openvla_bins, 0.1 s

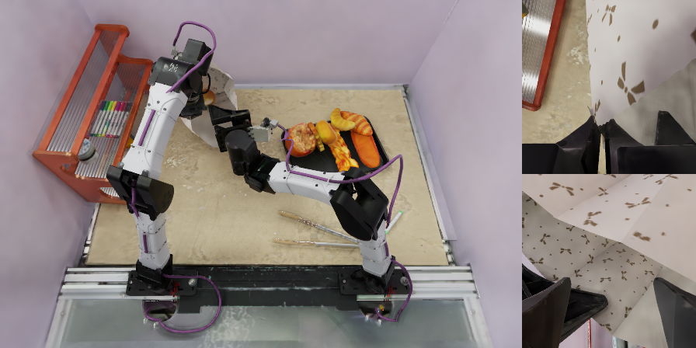R -125 -158 898, -26 -80 55, 8 54 83, 78. L -200 -169 885, -26 -4 96, 95 -18 25, 5. Camera 977, 0 -47 -88

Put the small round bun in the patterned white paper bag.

129 129 128 128 128 128 215 128 128 128 128 128 128 0
